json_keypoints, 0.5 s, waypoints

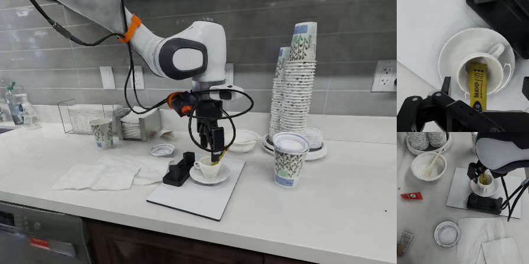R 591 -252 80, 1 1 -100, 57 82 1, 88. Camera 130 -571 356, 74 58 -34, 60 -80 -3
{"arm": {"points": [590.0, -252.8, 199.6, 559.8, -295.9, 79.0, 621.5, -207.3, 80.2]}}

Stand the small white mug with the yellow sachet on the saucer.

{"arm": {"points": [585.3, -253.6, 271.0, 554.3, -298.5, 151.3, 616.4, -210.2, 150.8]}}
